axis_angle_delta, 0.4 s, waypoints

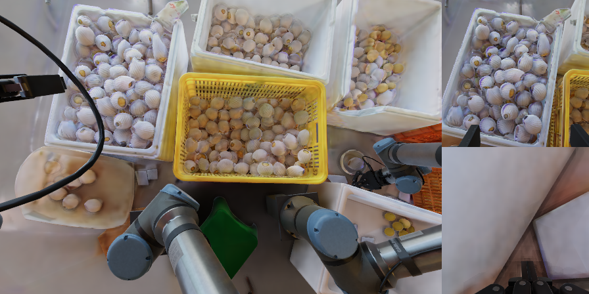R 50 -673 21, -29 50 -82, 96 17 -24, 0. L 375 333 721, 47 -1 -88, 1 -100 1, 88. Camera 198 42 1071, 11 -5 -99, -9 -99 4

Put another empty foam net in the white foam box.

right position: 0.1 0.4 0.0; rotation: 0.66 -0.35 0.67 3.2; gripper: 0.0
left gripper: 8.8
